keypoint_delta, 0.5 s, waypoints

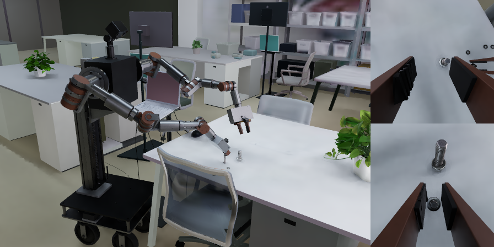R 240 804 1722, 58 76 28, 45 -1 -89, 19. L 352 702 1792, 24 87 -44, -88 0 -48, 44. Camera 875, 0 34 94, 100 0 0

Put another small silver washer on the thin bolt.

R500519500502498497498499505 L500500500504500502496500498
